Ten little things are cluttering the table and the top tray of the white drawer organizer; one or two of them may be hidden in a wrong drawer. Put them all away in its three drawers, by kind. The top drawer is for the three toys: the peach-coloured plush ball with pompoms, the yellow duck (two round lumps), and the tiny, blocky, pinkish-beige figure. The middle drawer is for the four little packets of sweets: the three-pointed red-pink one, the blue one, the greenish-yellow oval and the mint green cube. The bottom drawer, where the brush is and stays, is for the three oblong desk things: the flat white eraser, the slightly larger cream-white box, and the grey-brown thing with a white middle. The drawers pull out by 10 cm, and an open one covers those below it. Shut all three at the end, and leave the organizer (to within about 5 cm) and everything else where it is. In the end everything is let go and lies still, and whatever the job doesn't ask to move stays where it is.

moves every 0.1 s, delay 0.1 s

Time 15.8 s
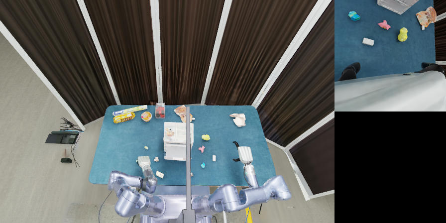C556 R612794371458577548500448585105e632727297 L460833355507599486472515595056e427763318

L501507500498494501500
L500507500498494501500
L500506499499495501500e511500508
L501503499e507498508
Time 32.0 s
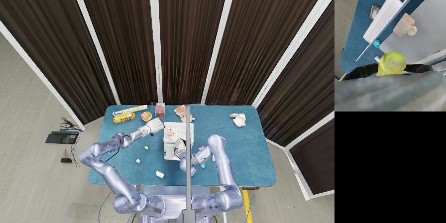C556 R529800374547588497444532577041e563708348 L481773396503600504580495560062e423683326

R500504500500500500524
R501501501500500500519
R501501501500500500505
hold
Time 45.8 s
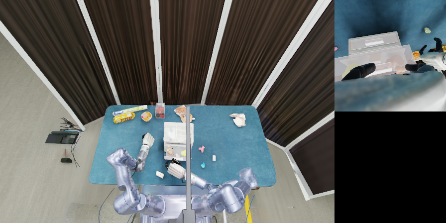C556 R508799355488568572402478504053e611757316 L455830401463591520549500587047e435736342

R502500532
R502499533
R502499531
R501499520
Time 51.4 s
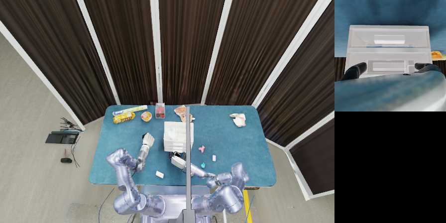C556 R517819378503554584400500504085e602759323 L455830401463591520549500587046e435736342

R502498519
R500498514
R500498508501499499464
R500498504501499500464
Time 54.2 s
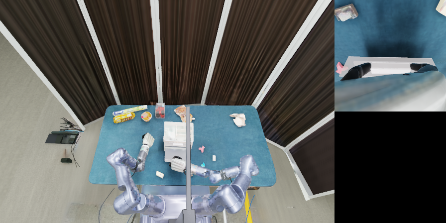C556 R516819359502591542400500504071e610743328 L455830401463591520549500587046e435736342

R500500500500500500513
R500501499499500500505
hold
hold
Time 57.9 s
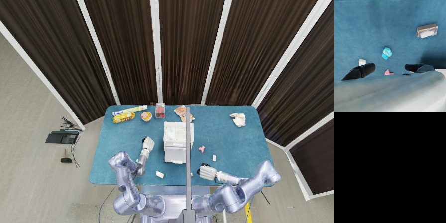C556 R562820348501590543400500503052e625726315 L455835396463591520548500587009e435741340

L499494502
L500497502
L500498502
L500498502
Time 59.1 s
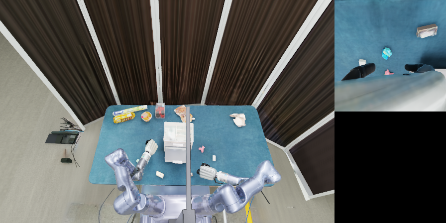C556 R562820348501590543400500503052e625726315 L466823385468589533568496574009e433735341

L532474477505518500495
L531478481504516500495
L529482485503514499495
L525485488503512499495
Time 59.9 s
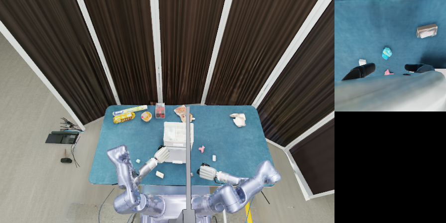C556 R562820348501590543400500503052e625726315 L490808373487584552591489540009e438729345

L534493493502513499495
L532494495502512499495
L532497499503512499495e510497503
L535501501503513499495e511499503
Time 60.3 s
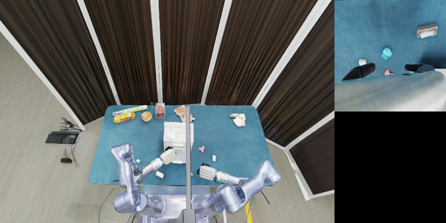C556 R562820348501590543400500503052e625726315 L502806372497583556596487525009e443727346

L533502501502513499495
L531507504502512498495
L532512507502513498495
L530512506502513499495
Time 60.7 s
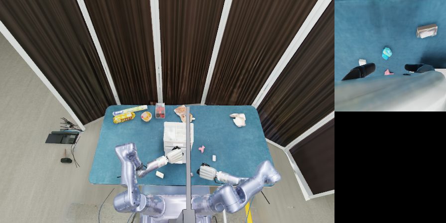C556 R562820348501590543400500503052e625726315 L517808374511581558598483505009e449729347

L523516507503512499495
L517522507503511499495
L508525502502510499495
L502525498501509499495
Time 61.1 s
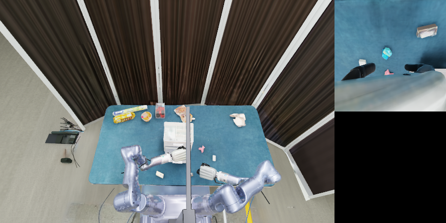C556 R562820348501590543400500503052e625726315 L524814377521578559598481490009e454735346

L500522497501506500495
L500518497501504500495
L499510498500502500525
L499504498500501500525
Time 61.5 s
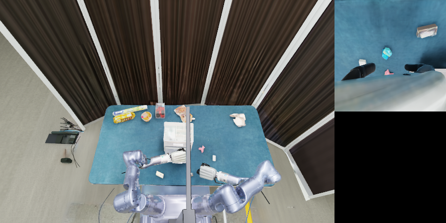C556 R562820348501590543400500503052e625726315 L525822377526577558597481482010e455743343

L500501499499500500514
hold
hold
hold
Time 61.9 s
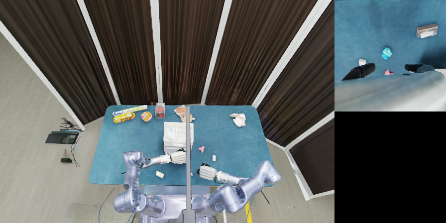C556 R562820348501590543400500503052e625726315 L525823377526578557596481482023e455744343

L499492501
L499483501
L500473501
L501468500
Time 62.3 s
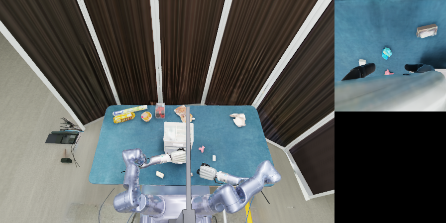C556 R562820348501590543400500503052e625726315 L524818377526578557597481482023e454739345

L501479502
L501493502
hold
hold
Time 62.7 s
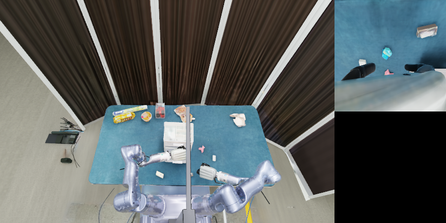C556 R562820348501590543400500503052e625727315 L525811377526578557597481482023e453732347

R501508506500506500500 L486496498499495501505
R503515511499512499500 L471492496499489502505
R504516511499513499500 L470492498498488501500
R502515510499513500500 L470495499497488501505
R502517511499514501500 L466496499498487501505
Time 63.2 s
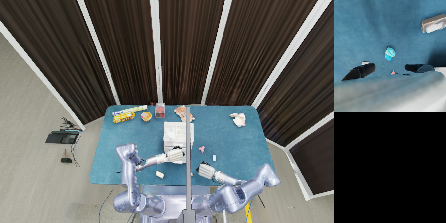C556 R563825352509590542402501518052e626732312 L515809375517579559598483495025e448729347

R502516510499512501500 L468497499498488501500
R503516510499512500500 L468500498497488501505
R503517511499514500500 L465501498497487502505
R502516509499513501500 L468502499498488502500
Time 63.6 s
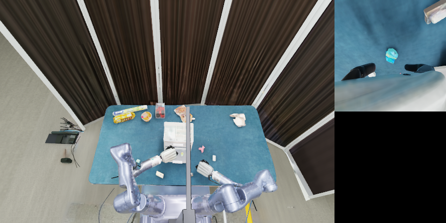C556 R564832356516590540406501535052e625741307 L502808375505581558598485513028e441727346

R502516507499512501500 L469503499498488501505
R502516507499512501500 L466506498497487501505
R501515506499511501500 L468506499497488501500
R500513504500509501500 L469506499497488501505
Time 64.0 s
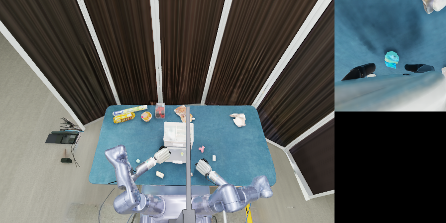C556 R565838360522590537414501550052e623750302 L488810374493583555594488531030e434729343

R500512502500509501500 L466508499497487501505
R500510501499507500500 L469508499498488501500e483508490
R500508500499506501500 L470509499498488501505e483509489
R501507500500505501500 L468511499497487500505
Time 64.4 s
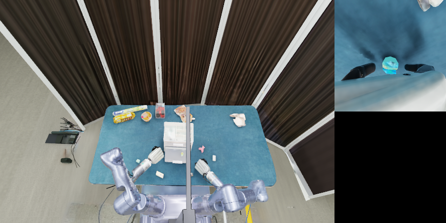C556 R565843361526591534420500560052e619757298 L474813374482585549587491549032e428732339

R501506500500504500500 L471511499497488500500
R500503500500502500481 L472512499498488500500
R500501500500501500481 L470514499497487500500
R501500500500500500495 L472513499497488500500
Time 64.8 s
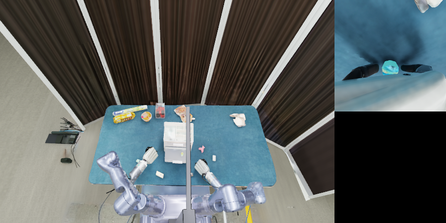C556 R565844361527590533422500563035e618759297 L463818374474587543578493562033e423735336

L473514499498488500506
L471517499497487499506
L474516499497488499505
R501501500 L475516499497488500505
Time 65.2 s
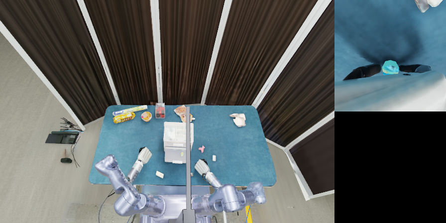C556 R565844361526591533422500563031e618759297 L451823374468588534566495575036e421738332

R500502500 L474520498497487499505
L476518499497489499500
R499501500500500500469 L477519499497489499505
R499500500500500500469 L475521500497488499500
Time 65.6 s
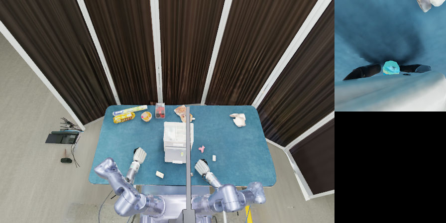C556 R566845361527590533422500563019e618759297 L440831374463590524550498586038e419742329

R499500500500500500485 L478520498497488499500
R499500500500500501485 L489511498499494500500
R500500500500500501485 L498504498
R500492500
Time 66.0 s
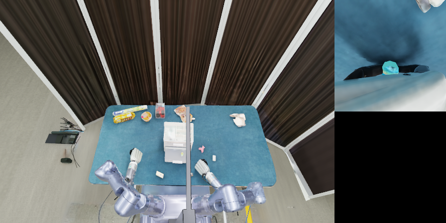C556 R565845361526591533422500563019e618759297 L434836374461590518542499591038e419745327

R500484500
R501488501
R503492500
R502491499
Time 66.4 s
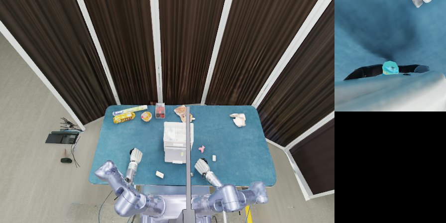C556 R565839361526590534422500562019e620756297 L434836374461590518542499591039e419745327

R502490500
R502492500
R502493500
R502494500
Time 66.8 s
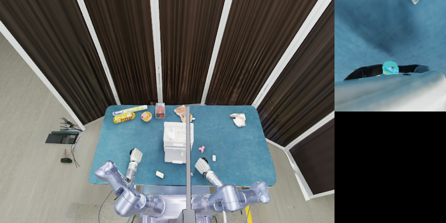C556 R565836361526590534422500562019e622754296 L434836374461590518542499591039e419745327

R502494500
R502494500
R502496500
hold
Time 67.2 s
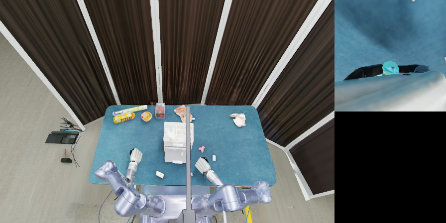C556 R565833361526590534422500562019e623752296 L434836374461590518542499591039e419745327

hold
hold
R495479501501494503490
R489458502503486505490
R477453506505482505490
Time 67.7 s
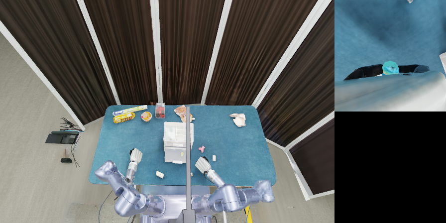C556 R562825361518591536417494555019e625746300 L434836374461590518542499591039e419745327

R468459506505481505490
R465471507504484505490
R468481507503487503490
R467485507503487504490
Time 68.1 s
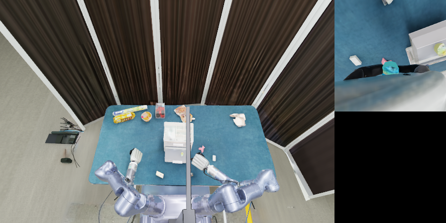C556 R551813363504590543408487537019e626736308 L434836374461590518542499591039e419745327

R479489505502492503490
R479493505502492502490
R470494506501490504490
R464492508502488505490
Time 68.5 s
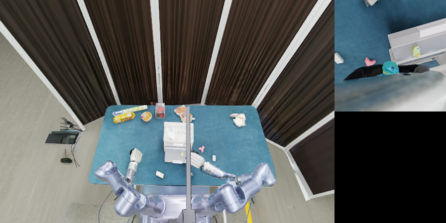C556 R539809366492590544405480523019e623735317 L434836374461590518542499591039e419745327

R476494505502492503490
R476497505502492503490
R469500507501489504490
R463499508502487505490
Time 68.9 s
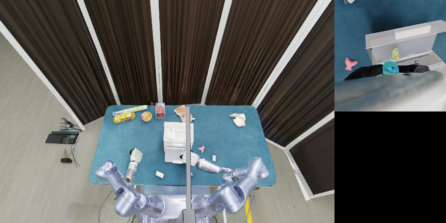C556 R528808369481588543404475510019e616736325 L434836374461590518542499591039e419746327

R475499504501492503490
R476503504501492503490
R470508507500489504490
R464508507501487505490
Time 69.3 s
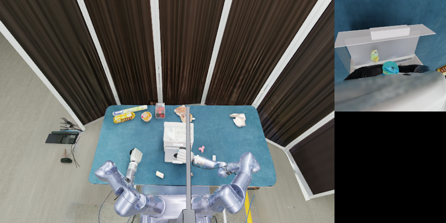C556 R518809372473587541405470500019e609739331 L434836374461590518542499591039e419746327

R475503502501491503490
R481509501501492503490
R480517503500491504490
R485521499501491503490
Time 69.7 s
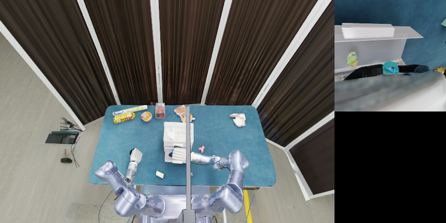C556 R508814375462585536407464487019e596746336 L434836374461590518542499591039e419746327

R491521495500493503490
R497520496500496501490
R496517495
R498509497500499501525
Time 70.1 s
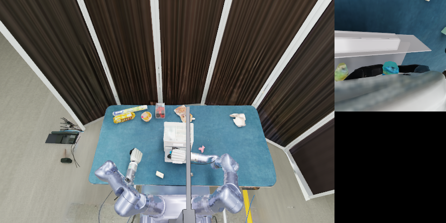C556 R506822375458584534409463481019e588755335 L434836374461590518542499591039e419746327

R498503497500499501525
R499501498500499500516
R500501498500500500505
hold
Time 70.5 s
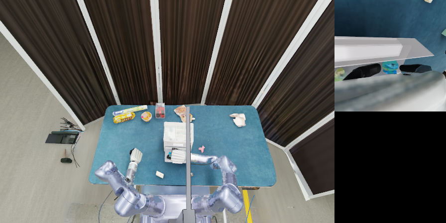C556 R506823374457584534410462481033e586758334 L434836374461590518542499591039e419746327

hold
hold
R500492500
R500483500
R500473502
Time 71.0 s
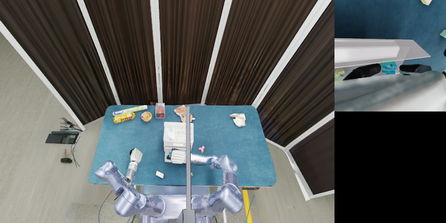C556 R506821373457584534410462481033e588755335 L434836374461590518542499591039e419746327

R501468503
R501479503
R501494503
hold
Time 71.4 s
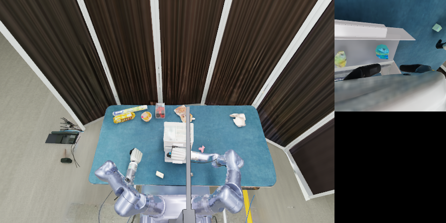C556 R506812374457584534410462481033e594746338 L434836374461590518542499591039e419746327

hold
hold
R513496496500502498500 L507503496
R527492492500505497500 L515505492
R534493494500507497500 L517506491
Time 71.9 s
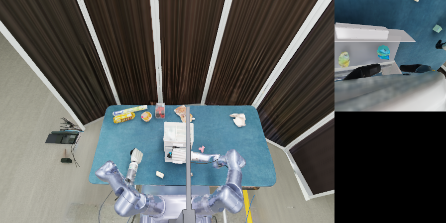C556 R511810372460584536408464483033e598743337 L437838372461590519542499591039e420747327

R535496496500509496500 L512506494
R537497497500510495500 L508506495
R538497498499511495500 L506506496
R526498500499508497500 L504504497
